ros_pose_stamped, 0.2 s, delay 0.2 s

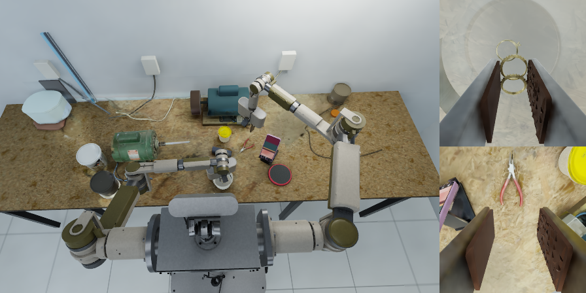R 578 -196 201, 1 0 -100, 74 67 0, 34. L 367 -45 33, 0 0 -100, -34 94 0, 20. Camera -100 -39 1272, 47 0 -88, -3 -100 -2
right_pose: {position: {x: 0.5779, y: -0.1961, z: 0.2012}, orientation: {x: 0.405, y: 0.914, z: 0.000, w: 0.004}}
right_gripper: {position: 0.0342}
left_pose: {position: {x: 0.3672, y: -0.0452, z: 0.0333}, orientation: {x: -0.173, y: 0.985, z: 0.000, w: 0.000}}
left_gripper: {position: 0.0203}

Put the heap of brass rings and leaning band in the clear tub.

right_gripper: {position: 0.0346}
left_pose: {position: {x: 0.3672, y: -0.0453, z: 0.0433}, orientation: {x: -0.176, y: 0.984, z: 0.000, w: 0.001}}
left_gripper: {position: 0.0340}
